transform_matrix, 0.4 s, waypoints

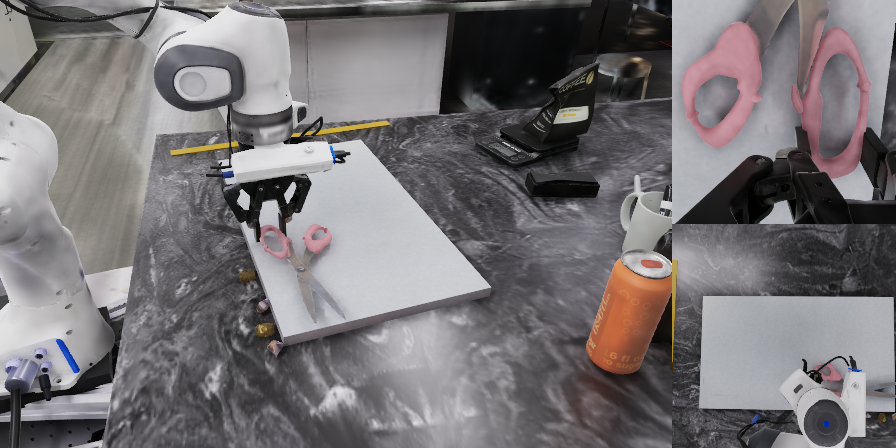R 349 -54 37, -1 -1 -100, -100 3 1, 37. Camera 192 -803 553, 28 78 -55, 94 -34 0
matrix: -0.025 -1.000 -0.015 0.349 -1.000 0.026 -0.012 -0.054 0.012 0.014 -1.000 0.037; gripper: 0.037

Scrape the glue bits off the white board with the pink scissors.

matrix: -0.028 -1.000 -0.005 0.354 -1.000 0.028 0.003 -0.048 -0.002 0.005 -1.000 0.027; gripper: 0.058
